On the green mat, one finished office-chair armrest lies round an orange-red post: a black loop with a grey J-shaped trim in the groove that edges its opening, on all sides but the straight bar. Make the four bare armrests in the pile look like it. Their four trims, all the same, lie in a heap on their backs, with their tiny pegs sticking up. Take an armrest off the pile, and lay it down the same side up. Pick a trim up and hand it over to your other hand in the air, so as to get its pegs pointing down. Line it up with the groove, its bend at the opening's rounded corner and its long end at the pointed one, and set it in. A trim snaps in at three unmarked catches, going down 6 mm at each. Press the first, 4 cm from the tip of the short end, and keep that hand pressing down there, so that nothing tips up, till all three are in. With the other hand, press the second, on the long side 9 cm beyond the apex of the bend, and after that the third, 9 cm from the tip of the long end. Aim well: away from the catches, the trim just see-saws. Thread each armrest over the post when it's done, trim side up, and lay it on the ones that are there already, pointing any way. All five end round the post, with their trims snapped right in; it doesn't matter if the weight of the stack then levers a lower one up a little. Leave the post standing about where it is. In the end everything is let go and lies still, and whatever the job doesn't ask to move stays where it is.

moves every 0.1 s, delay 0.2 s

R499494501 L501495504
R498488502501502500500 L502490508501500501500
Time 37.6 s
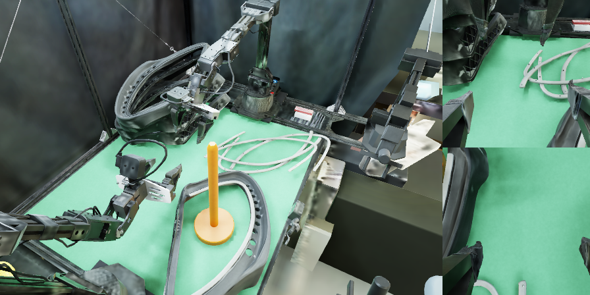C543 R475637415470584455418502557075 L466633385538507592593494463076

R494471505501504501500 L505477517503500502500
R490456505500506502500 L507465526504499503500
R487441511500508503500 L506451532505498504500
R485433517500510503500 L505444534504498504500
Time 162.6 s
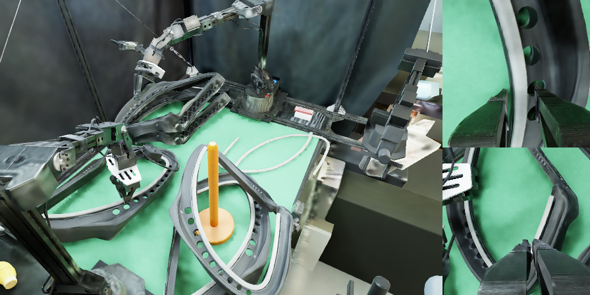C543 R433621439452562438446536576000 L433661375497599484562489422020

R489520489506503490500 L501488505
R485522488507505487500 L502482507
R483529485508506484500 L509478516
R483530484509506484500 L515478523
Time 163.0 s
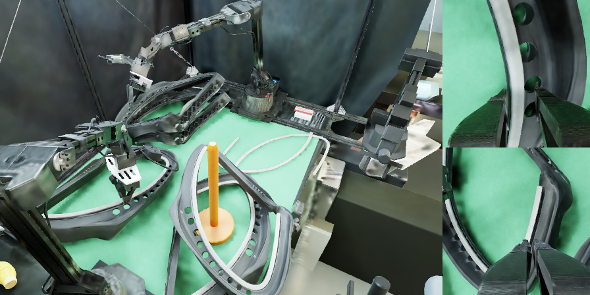C543 R427630436460574446459538583000 L433659375497598482562488422020

R488526484509505486500 L522485530502501501500
R491522484509505488500 L528491534
R495517484507504490500 L527495531501502501500
R497514484506503492500 L526498531
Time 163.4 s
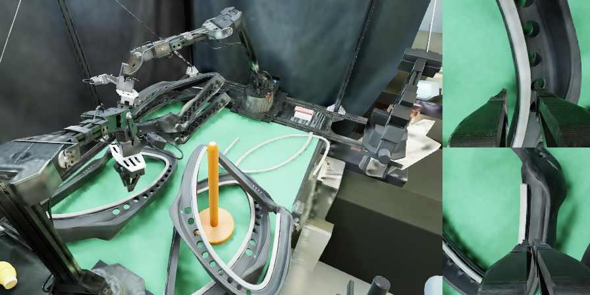C543 R422643432472586458476536590000 L438655383496598483562489422020

R499512486505502494500 L524499529502501501500
R500511488504501496500 L522500526
R500506490503501497500 L520498523
R501500492 L514497515
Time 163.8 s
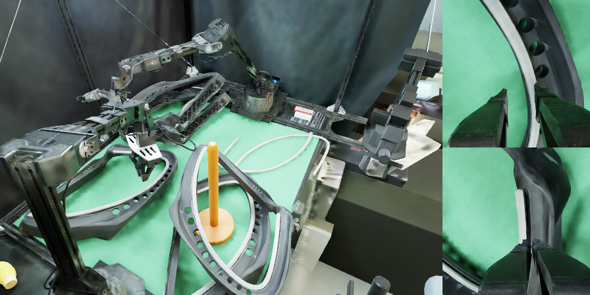C543 R421651428480592465484532593000 L445656392494598483561490422020

R502498493501500500500 L511498513502500501480
R501498494501500500500 L511498512502500501480
R501498494 L511499511502501501492
R502498493501499500500 L510499510
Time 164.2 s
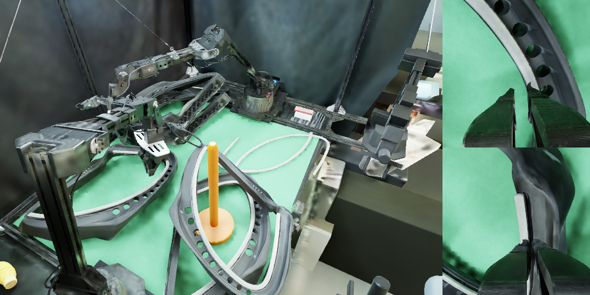C543 R420654426483593467487531594000 L449657396493598483561491422000

R501497494 L509498510
R502495494501499501500 L509498509
R502494495 L508499508
R502494495 L508501507
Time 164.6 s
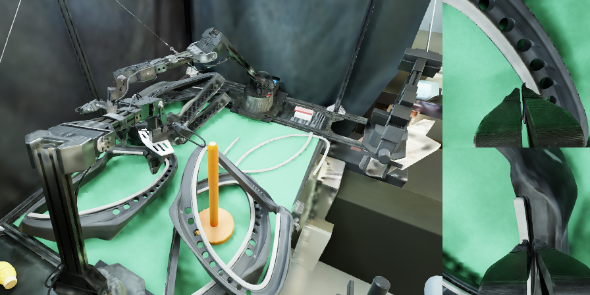C543 R420656426484594469488530595000 L450658398493598483561491421000

R502493495 L506499506
R502493496 L505496506
R502491496 L505495505
R501491495 L504495505
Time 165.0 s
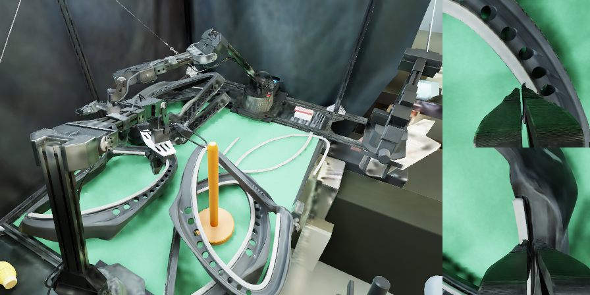C543 R420657426485594469488529595000 L451659399492598482561491421000

R501492496 L504495504
R501491496 L504495504
R501492498 L504495504
R500492498 L503496502
R499493500 L501497501
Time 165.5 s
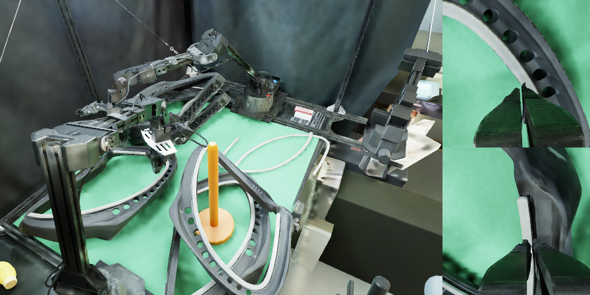C543 R421657425485594469487529595000 L452659400493598484561491421000

R499494500 L500498500
R499494500 L500498501
R500497500 L500498501
hold
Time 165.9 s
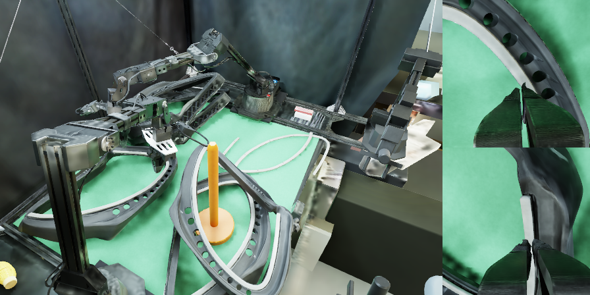C543 R421655425484594469487529595000 L452659400493598484561492421000

hold
hold
hold
hold
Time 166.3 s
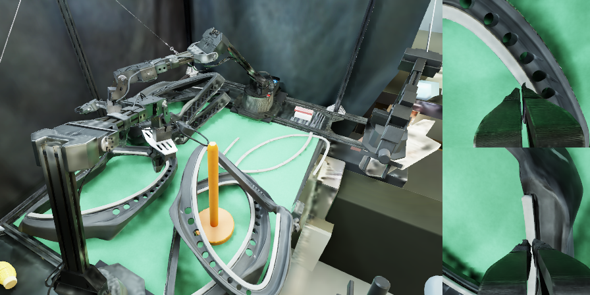C543 R421654424483593469487529595000 L452658400493599484561492421000

hold
R500503500
R500505500
R501509499
R502512498
R502516498
R502518498
R503520499
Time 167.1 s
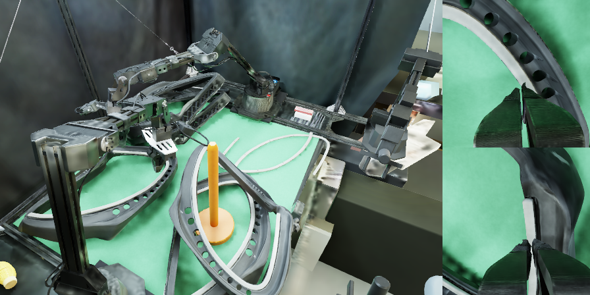C543 R420656424482593468487530595000 L452658400493599484561492421000

R503523500
R503521500
R503521501
R503520501
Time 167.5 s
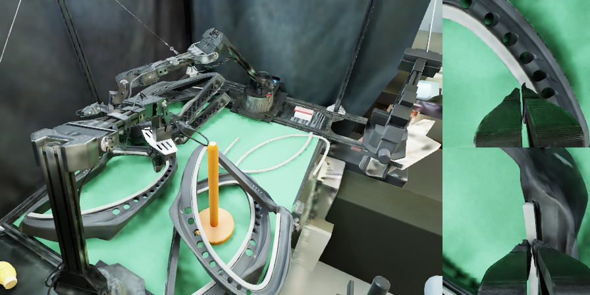C543 R420658423481593468487530594000 L452658400493599484561492421000

R503519501501499497500
R503517501501499497500 L500501500
R503517501502499497500
R503516502 L501505500
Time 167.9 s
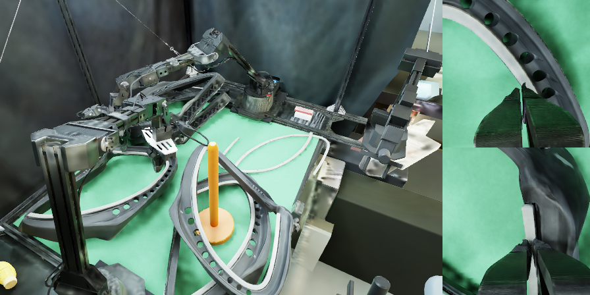C543 R420659423481593467486531594000 L452658400493599484561492421000

R503515502 L500509499
R503515502 L500513499
R502511501 L500518498
R503510501 L499521496
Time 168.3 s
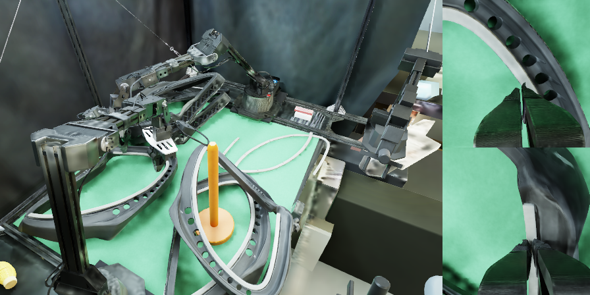C543 R420661423482593468486530594000 L453659401493599487560493421000

R502509501 L499522495497499501500
R502508501 L499521495497499501500
R502509501 L499520494
R502507501 L499519495
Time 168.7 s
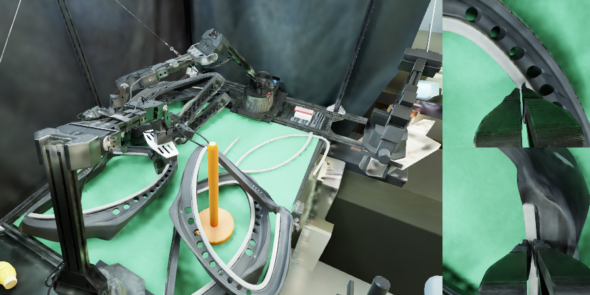C543 R420661423482593468486530594000 L453663402493599487561494421000

R502507501 L499517495
R502507501 L499515494
R502507501 L499513494
R501508502 L499511494
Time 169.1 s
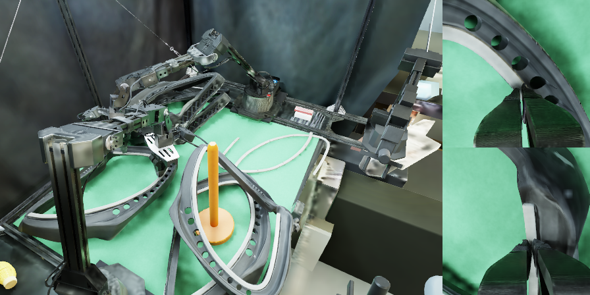C543 R420661423482593468486530594000 L453666402493599487561494421000

R502507501 L498511494
R502507501 L499511494
R502506501 L499511493497500501500
R502507501 L499508494
R502507501 L498507494
R502507501 L498500494
R502506501 L498492494
R502506501 L499481493
R502507501 L498472493
R502506501 L496466486503500500500
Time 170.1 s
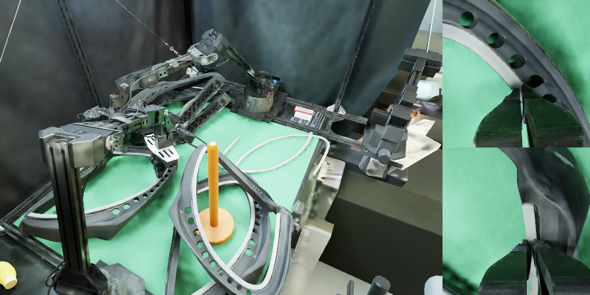C543 R420661423482593468486530594000 L452665400492598484561492421000

R502507501 L494467478504501500500
R502507501 L495479482503501500500
R502506501 L492488476502501501500
R502506501 L488492468503501501500
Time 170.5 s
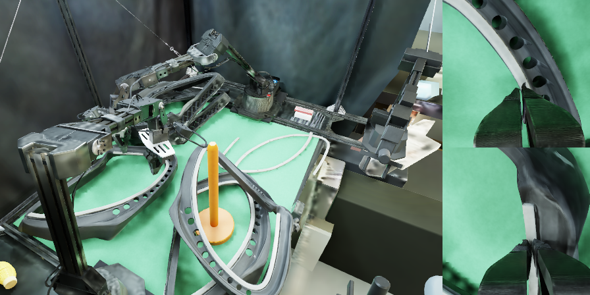C543 R420661423482593468486530594000 L450654394492599487561495421000

R502507501 L486491466504501501500
R502507501 L480493469504501500500
R502506501 L474496469
R502507501 L471497471502501500500
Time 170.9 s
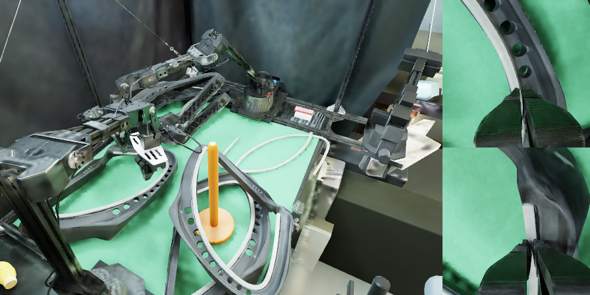C543 R420661423482593468486530594000 L447651384492599492560498420000

R502507501 L467499475502500499500
R502507501 L464501478
R502507501 L461502480501499498500
R502506501 L473503486
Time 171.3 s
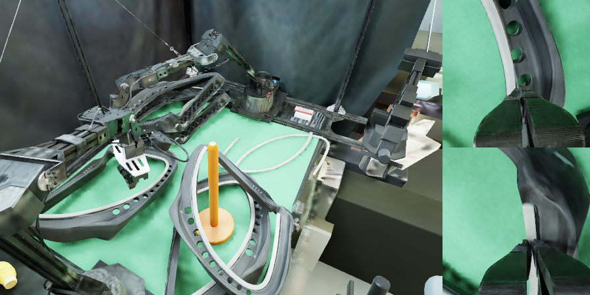C543 R420661423482593468486530594000 L434650375493600496559500419000

R501507502 L473503487
R502507501 L470503484500500498500
R502507501 L462503482
R502507501 L473503486
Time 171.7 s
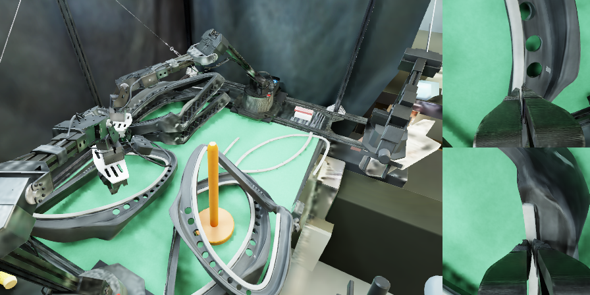C543 R420661423482593468486530594000 L424649370495600497559501419000

R502507501 L474503486499498498500
R502507501 L471503485500499497500
R501507501 L462503482500498497500
R502506501 L474504486
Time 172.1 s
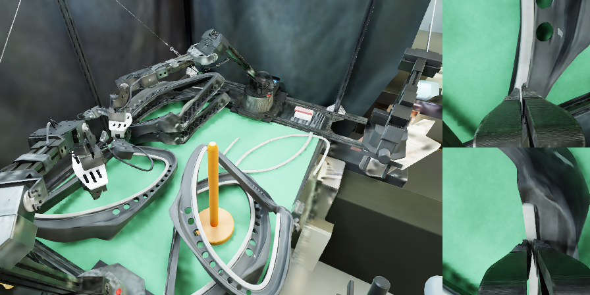C543 R420661423482593468486530594000 L415649366497600498559501419000

R501507501 L475505486500499498500
R501507501 L473505485
R502507501 L472505485500498498500
R502507501 L477506487500498498500
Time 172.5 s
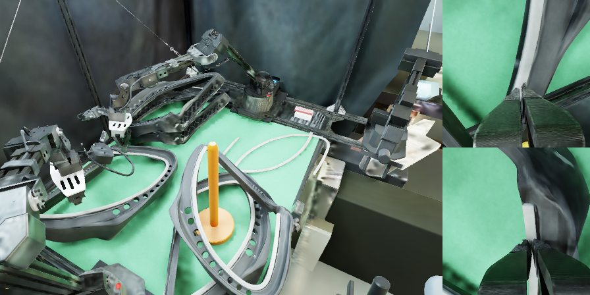C543 R420661423482593468486530594000 L404649362498600500559501419000

R502507501 L483508489
R502507501 L489510492
R501506501 L495511495
R502508501 L500513497498500498500
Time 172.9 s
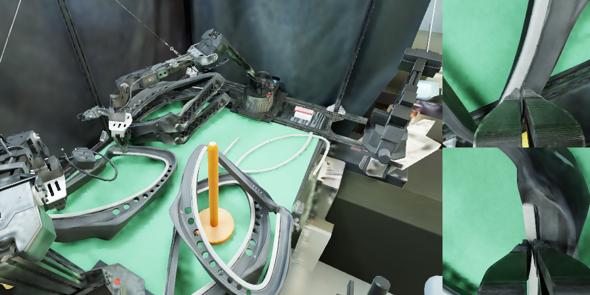C543 R420661423482593468486530594000 L397649358498600502560502420000

R502506501 L501514497498500498500
R501506501 L501515498
R502507501 L502517497498499498500
R502507501 L501516497498499498500
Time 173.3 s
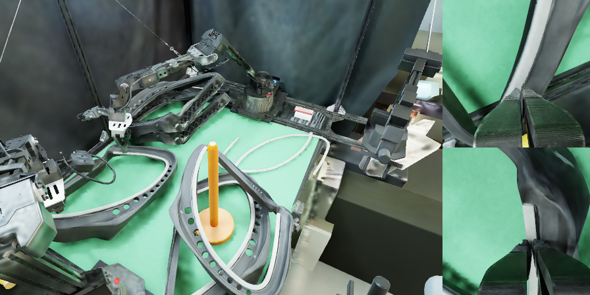C543 R420661423482593468486530594000 L397652358499600502560502420000

R501506501 L501516497498500498500
R502507501 L501514497498500498500
R501506501 L502514497498500498500
R501506501 L502514496498499498500
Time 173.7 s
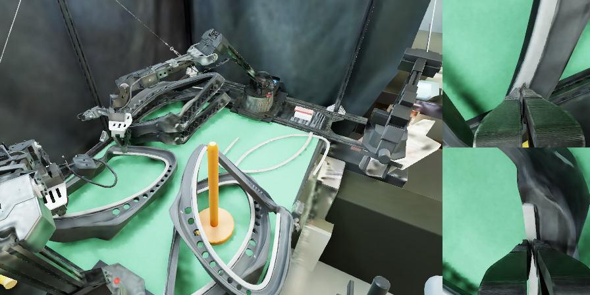C543 R420661423482593468486530594000 L397655358499600502560502420000

R502507501 L502512496498500498500
R502507501 L501511497498500498500
R502507501 L501509496497499498500
R502507501 L502509496497499498500
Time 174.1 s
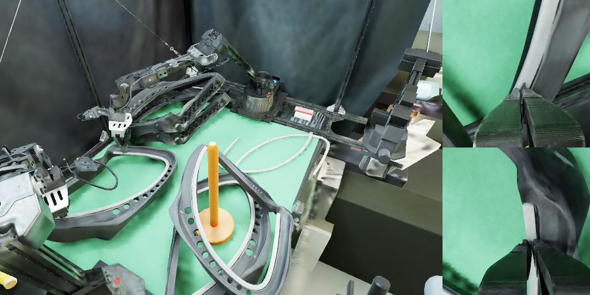C543 R420661423482593468486530594000 L397657359499600502560503420000

R502507501 L501508496498499498500
R502507501 L501508495497500498500
R502507501 L501508496497499498500
R502507501 L501508496497499498500
R501506501 L501508496497500498500
R502507501 L502508496497500498500
R502506501 L502508496497499498500
R502507501 L501508496497499498500
R502507501 L501508496497500498500
R501506501 L502508496497500498500
R502507501 L501507496
R502506501 L502508496497500498500
R501505501 L502508496497500498500
R502506501 L501504496497499498500
R501506501 L502501496497499498500
R502501501 L502493496
R501494501 L502486498498500499500
R501481501 L506481501498504499500
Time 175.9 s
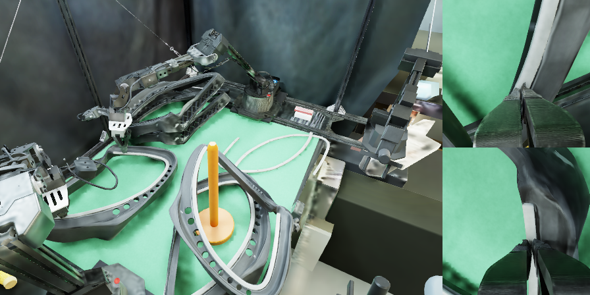C543 R420661423483593468486530594000 L397657358500600500560500420000

R499469499 L510478504498507499500
R501456500499501500500 L518483506497512498540
R503450504500501500500 L524489508496515498540
R502459504 L519494507497513498540
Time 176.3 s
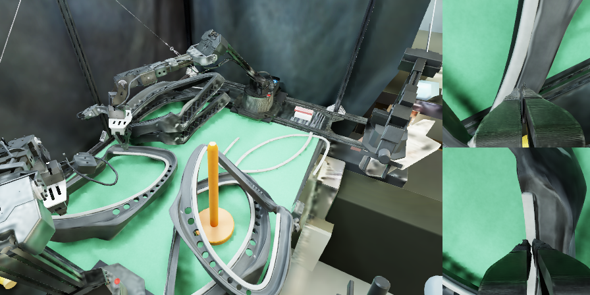C543 R422656424487595470487528595000 L400651358502600497555496417010

R507459510501502498540 L521496508497514498540
R514457518502502495540 L524498507496516498533
R512459516502502496540 L522499507496514498518
R515464521503503495530 L519502506496512498505
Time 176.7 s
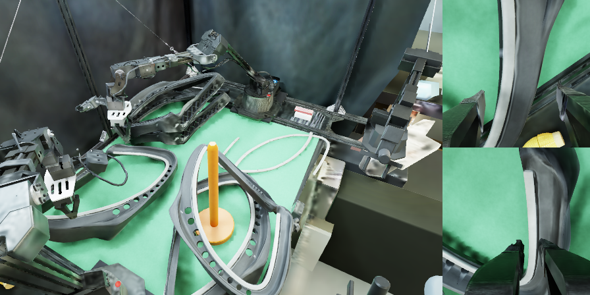C543 R427649427494597475488524596030 L408650359503600492540491409070

R519469527504504493516 L516504505496510498500
R519470529504504492506 L516506504497510498500
R522475532505504490500 L513507504498508499500
R525478534506504489500 L509508503498506499500
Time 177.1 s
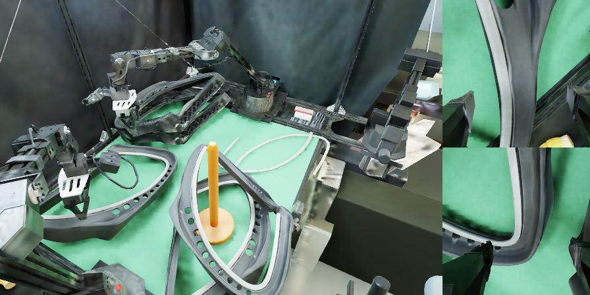C543 R435642435507598482493518598059 L414651361504599487527487405074

R525479531506503490500 L507509501498505499500
R523483527505503491500 L505509499498503499500
R520487524504503492500 L504507498
R516489521504503494500 L503506498
